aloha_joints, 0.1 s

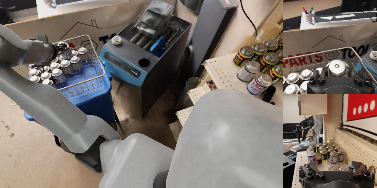R joints 25 -37 -28 83 70 -32 -80, 293 -581 290, 85 45 -27, 48 -88 1, 89. L joints 69 44 26 -91 -146 -7 8, 386 785 -11, 64 46 -62, 58 -81 0, 44. Camera -32 55 714, 42 22 -88, 46 -89 0
[1.196, 0.762, 0.447, -1.595, -2.547, -0.115, 0.146, 0.49, 0.436, -0.643, -0.489, 1.440, 1.226, -0.564, -1.398, 1.00]

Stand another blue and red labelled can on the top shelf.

[1.213, 0.780, 0.388, -1.597, -2.544, -0.096, 0.146, 0.00, 0.436, -0.643, -0.489, 1.440, 1.226, -0.564, -1.398, 1.00]
